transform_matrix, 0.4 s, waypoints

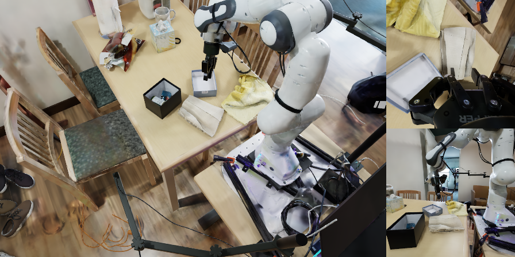R 442 37 180, -33 37 -87, -39 78 48, 41. Camera -266 616 1133, 45 -31 -84, -57 -82 0
matrix: -0.857 -0.393 -0.333 0.442 -0.501 0.784 0.367 0.037 0.116 0.481 -0.869 0.180; gripper: 0.041

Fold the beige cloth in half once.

matrix: -0.858 -0.393 -0.331 0.442 -0.501 0.784 0.367 0.038 0.115 0.481 -0.869 0.181; gripper: 0.042
